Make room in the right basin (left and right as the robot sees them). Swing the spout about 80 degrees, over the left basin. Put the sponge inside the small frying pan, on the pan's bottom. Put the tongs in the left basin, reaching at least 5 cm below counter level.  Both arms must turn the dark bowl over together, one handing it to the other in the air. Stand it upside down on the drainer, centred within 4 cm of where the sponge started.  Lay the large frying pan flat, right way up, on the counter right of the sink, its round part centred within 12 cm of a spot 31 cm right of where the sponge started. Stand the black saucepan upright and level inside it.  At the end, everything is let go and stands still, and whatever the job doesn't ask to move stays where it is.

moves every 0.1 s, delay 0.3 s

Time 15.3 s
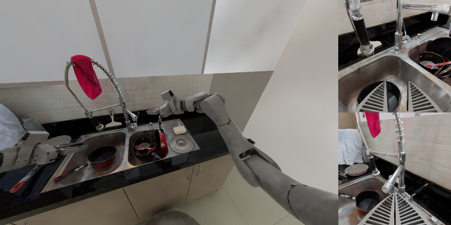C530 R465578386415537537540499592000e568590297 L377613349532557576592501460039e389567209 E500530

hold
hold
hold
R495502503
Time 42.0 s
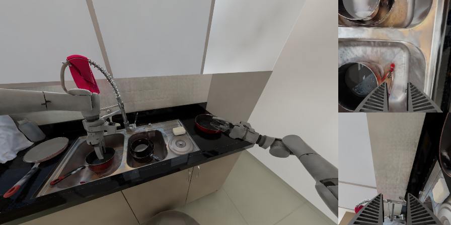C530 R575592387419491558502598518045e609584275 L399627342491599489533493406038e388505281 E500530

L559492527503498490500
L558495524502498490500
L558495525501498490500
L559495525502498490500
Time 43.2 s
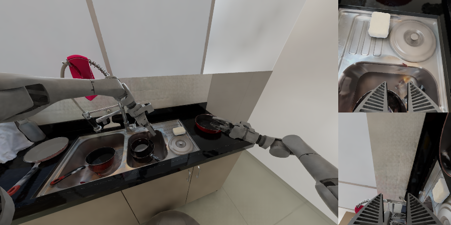C530 R575592387419491558502598518045e609584275 L476616383545589510536493407038e405510304 E500530

L552513535509499482500
L550512533509499483500
L542510526507499487500
L535509519505500490500
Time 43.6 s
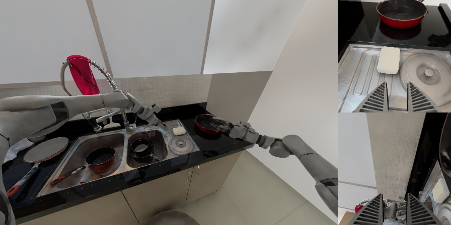C530 R575592387419491558502598518045e609584275 L497620400565572524537497407038e408524309 E500530

L524505514504500493500
L516503508502500495500e509517503
L508501504e503510500
L503505498
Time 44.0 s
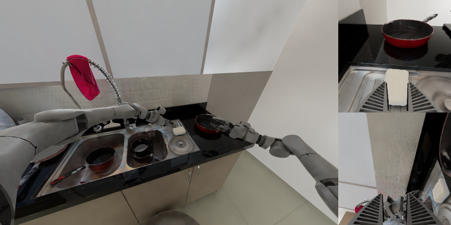C530 R575592387419491558502598518045e609584275 L512623411576557531538500407038e415536313 E500530

L501502498
hold
hold
L501500499500500500540
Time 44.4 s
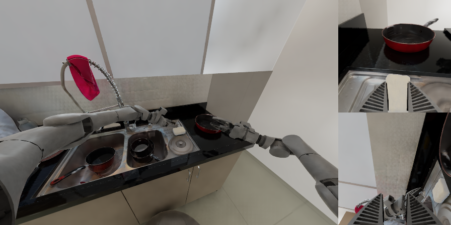C530 R575592387419491558502598518045e609584275 L515623413578554532538500408038e417540314 E500530

L501500499500500500540
L500500500500500500540
L500500500500500500540
L500500500500500500533
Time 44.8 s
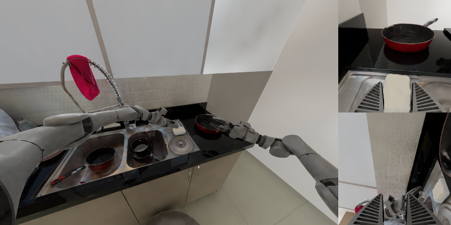C530 R575592387419491558502598518045e609584275 L515623413578554532538500407066e417540314 E500530

L500500500500500500516
L500500500500500500505
hold
hold
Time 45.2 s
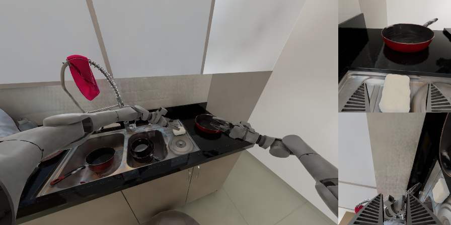C530 R575592387419491558502598518045e609584275 L515623413578554532538500407116e417540314 E500530

hold
L502504501
L504508502
L510517504
L515525506
L515528504
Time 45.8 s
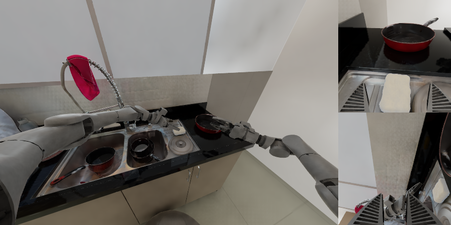C530 R575592387419491558502598518045e609584275 L516624413578554532538500408118e419541314 E500530

L512527502
L507525500
L504524498e514516500
L502518498e509512499
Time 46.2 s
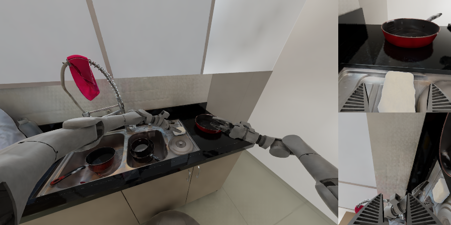C530 R575592387419491558502598518045e609584275 L520633416578554532538500408118e426546316 E500530

L502515497
L501506499
hold
hold
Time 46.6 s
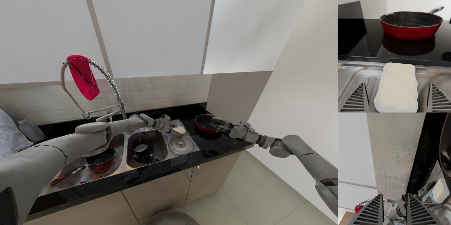C530 R575592387419491558502598518045e609584275 L521641416578554532538500407118e432551317 E500530

hold
L501499500501500500460
L501500500500500500460
L500500500500500500460
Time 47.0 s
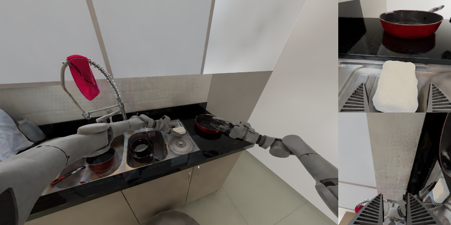C530 R575592387419491558502598518045e609584275 L521643415578554532538500407118e433552317 E500530

L500500500500499500460
L500499500500499500460
L500501499500500500460
hold
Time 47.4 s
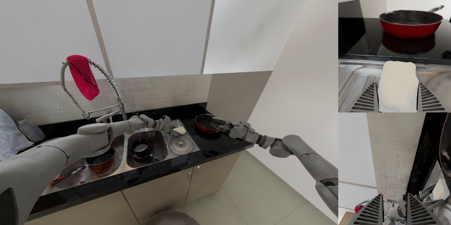C530 R575592387419491558502598518045e609584275 L521643415578554532538500407078e433552317 E500530

hold
hold
hold
hold
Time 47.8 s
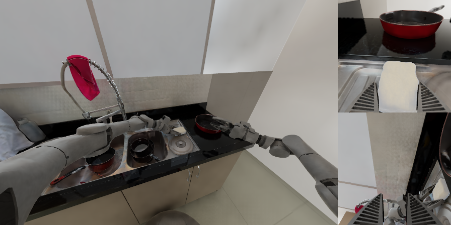C530 R575592387419491558502598518045e609584275 L521643415578554532538501408078e432551317 E500530

hold
L499493499
L498486498
L493474496
L489465495499498500490
L475468491498493500490
L464476486497490501490
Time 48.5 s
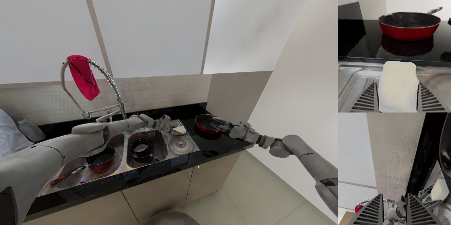C530 R575592387419491558502598518045e609584275 L521639414578554532538501407078e428550316 E500530

L449483478495486502490
L440483475494482501490
L435486472493481502490e447489449
L435489470493482502490e456489448
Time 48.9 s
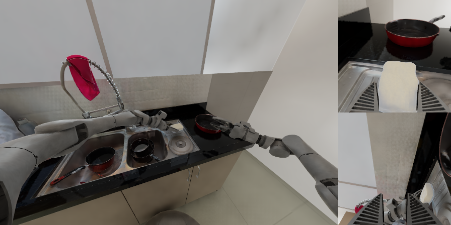C530 R575592387419491558502598518045e609584275 L511628409574555538548497412078e410543308 E500530

L436497464491482502490
L435494467492481502490
L435490470494482502490
L436492470495483502490
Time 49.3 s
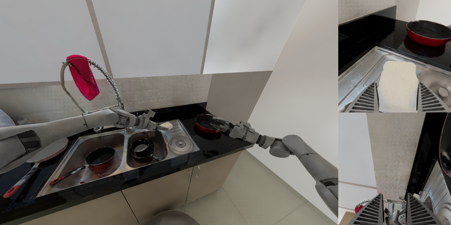C530 R575592387419491558502598518045e609584275 L491620401563558551567492426078e391538292 E500530

L435494471496484503490
L436495472498484503490
L427518453494483503490e492544423
L410526438492479503490e492565409
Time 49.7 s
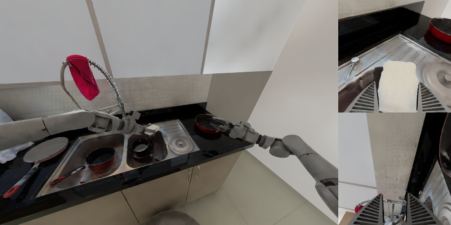C530 R575592387419491558502598518045e609584275 L464614389547564561584488448078e381529271 E500530

L389524430491474503490e493575395
L360522424492468504490e496574380
L330524418491463505490e499563369
L310527414491459506490e503550364
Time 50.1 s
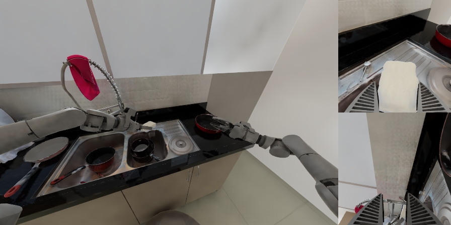C530 R575592387419491558502598518045e609584275 L460609387544563565587490451078e380535262 E500530

L302529410490458507490e508536366
L306531408490459508490e512523376
L322531414491462507490e515511395
L354530427492468506490e516503421
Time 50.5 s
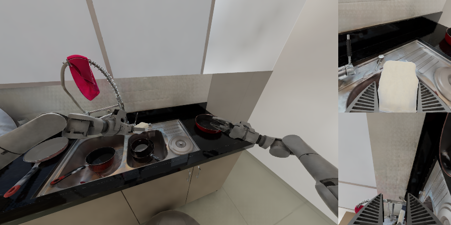C530 R575592387419491558502598518045e609584275 L443607379533562571593489466077e379550244 E500530

L403528454494479503490e510499459
L429515483499486502490
L432506496502487502490
L432503500503486501490
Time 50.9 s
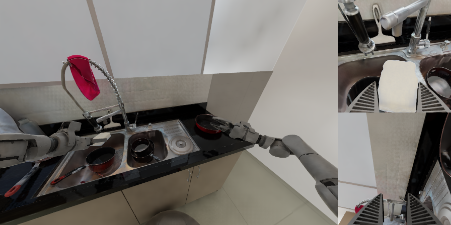C530 R575592388419491558502598518045e609584275 L387612356498568573600496507077e383555214 E500530

L431502501503486501490
L431501502504487502490
L432501502504487503490
L432501502504487502490
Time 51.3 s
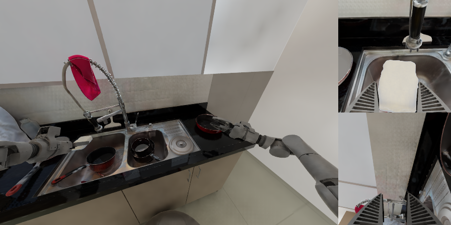C530 R575592387419491558502598518045e610584275 L359616353482567572597498526077e384555211 E500530

L431500503504487502490
L431501503504487503490
L436504504504489503490
L441507504505490503490
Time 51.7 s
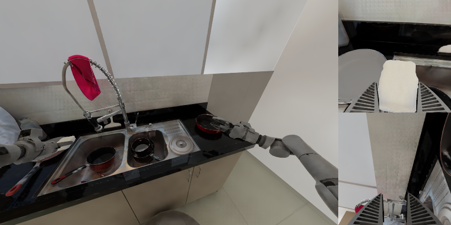C530 R575592387419491558502598518045e610584275 L331617354467562571590500543077e383556214 E500530

L451507503505492503490e500511517
L460506503504494502490e501512515
L474504503503495501490
L483501502503497501490
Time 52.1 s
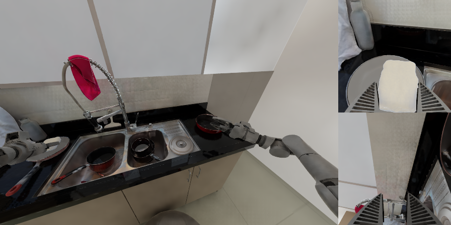C530 R575592387419491558502598518045e610584275 L307621354454557568583501556077e382557221 E500530

L491499501
L496500499
hold
hold
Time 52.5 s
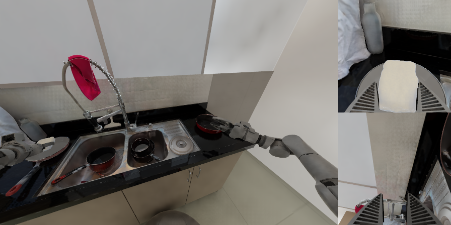C530 R575592387419491558502598518045e610584275 L298623355449554567580501560077e382560225 E500530

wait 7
L500505501
L500510502
L500518503
L499521504
L499518503
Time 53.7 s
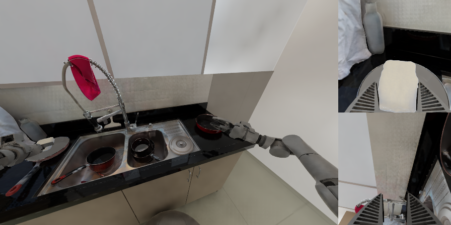C530 R575592387419491558502598518045e610584275 L297624355449553567580500560077e382561226 E500530

L500513502
L500510501
L500509500
L500505500
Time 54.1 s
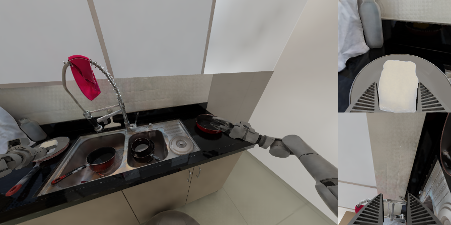C530 R575592387419491558502598518045e610584275 L297631357449554567580500560077e383563228 E500530

L501502500
hold
hold
L501501501499500500519
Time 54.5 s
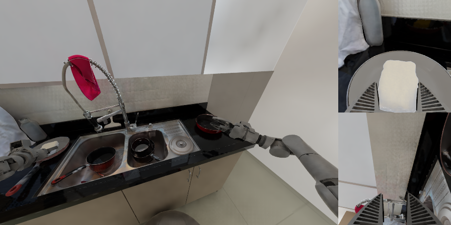C530 R575592387419491558502598518045e610584275 L297634357449553567580500560077e383564229 E500530

L501501501499500500519
L501501500499500499517
L501502499
hold
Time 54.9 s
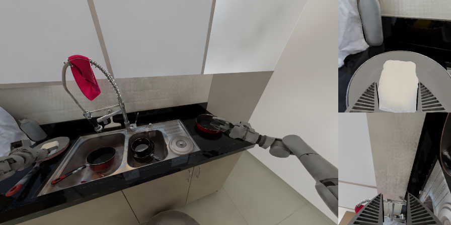C530 R575592387419491558502598518045e610584275 L297634357449553567580500560077e383564229 E500530

hold
hold
L501494499
L502487498
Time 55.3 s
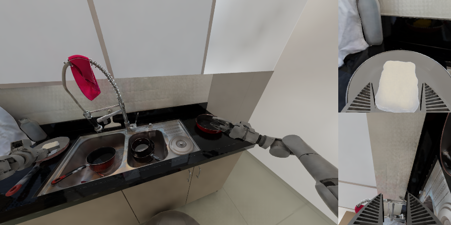C530 R575592387419491558502598518045e610584275 L297634357449554567580501560093e383563229 E500530

L509477496500501501500
L514470493
L526479493498505500500
L536489493496508499500
L552496493494513498500
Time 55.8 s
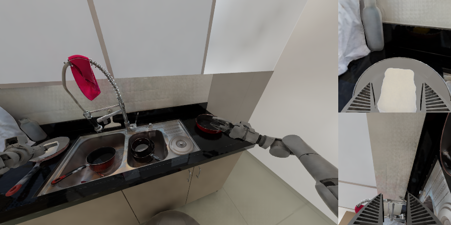C530 R575592387419491558502598518045e610584275 L298625356448553567579500561093e383562226 E500530

L564499493493516498500
L569501492493517498500e504494479
L569501491493517498500e504495482
L567499491492517498500
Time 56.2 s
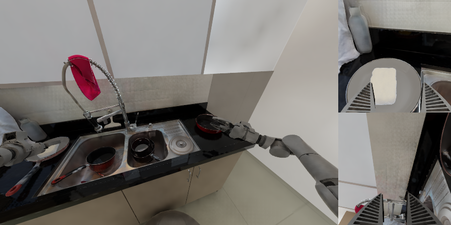C530 R575592387419491558502598518045e610584275 L314618354458557571587502550093e383559217 E500530

L567498492492517498500
L569498493493517498500
L568498492493517499500
L568498493493518499500
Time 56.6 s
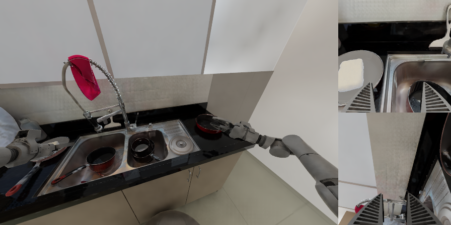C530 R575592387419491558502598518045e610584275 L338616351475564573595502530093e384556211 E500530

L568499495493518499500
L566507500495520501500
L565513504497522503500e493478510
L562520509499525506500e492479515
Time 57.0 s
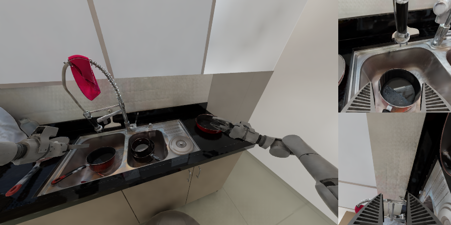C530 R575592387419491558502598518045e610584275 L368614349497571570600501503093e383549210 E500530

L562525512500527507500
L563525514500527506500
L562524515501526506500
L560524516501526507500
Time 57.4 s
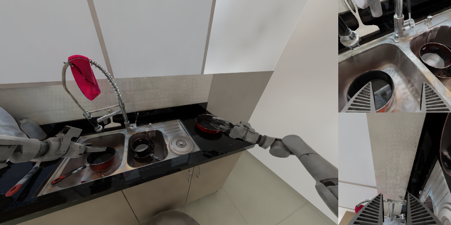C530 R575592387419491558502598518045e609584275 L394620352515574565596506471093e380542215 E500530

L560523516501527507500
L556520516501526507500e501489551
L552518516502524506500e505487553
L541504521504519505500
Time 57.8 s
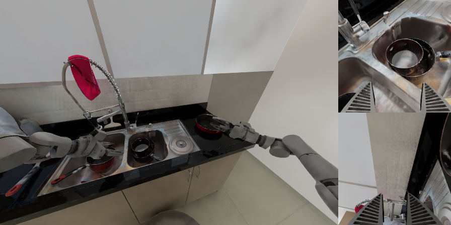C530 R575592387419491558502598518045e609584275 L419631357532576557578513438093e378536230 E500530

L533504516503516505500
L521494519504511503500
L518485523506508502500
L510479523506504501500e499506505
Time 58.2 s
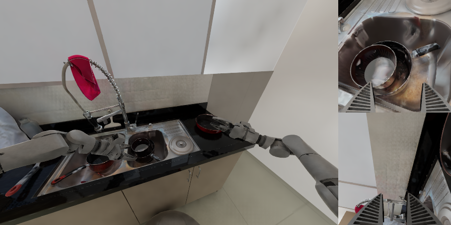C530 R575592387419491558502598518045e609584275 L437642358541579545557516419093e379532248 E500530

L504485514504502500500e499505500
L502497503
hold
hold
